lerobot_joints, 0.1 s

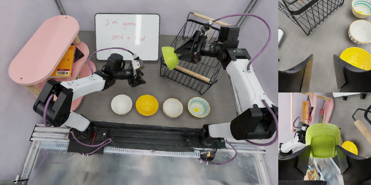R joints 5 77 74 -30 -54 40, 311 -126 330, 42 85 -33, 21 -45 -87, 60. L joints -30 81 42 12 39 21, 281 31 159, 27 -90 -35, -96 -28 -3, 42. Camera -187 28 887, 46 2 -89, 6 -100 0
{"right_j1.pos": 4.7, "right_j2.pos": 76.8, "right_j3.pos": 74.1, "right_j4.pos": -30.1, "right_j5.pos": -53.5, "right_j6.pos": 39.6, "right_grip.pos": 69, "left_j1.pos": -30.0, "left_j2.pos": 80.9, "left_j3.pos": 41.9, "left_j4.pos": 12.0, "left_j5.pos": 39.2, "left_j6.pos": 20.5, "left_grip.pos": 48}

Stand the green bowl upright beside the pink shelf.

{"right_j1.pos": 6.8, "right_j2.pos": 71.6, "right_j3.pos": 64.6, "right_j4.pos": -11.8, "right_j5.pos": -60.8, "right_j6.pos": 59.5, "right_grip.pos": 22, "left_j1.pos": -24.4, "left_j2.pos": 81.7, "left_j3.pos": 37.3, "left_j4.pos": 34.2, "left_j5.pos": 50.0, "left_j6.pos": 8.7, "left_grip.pos": 56}
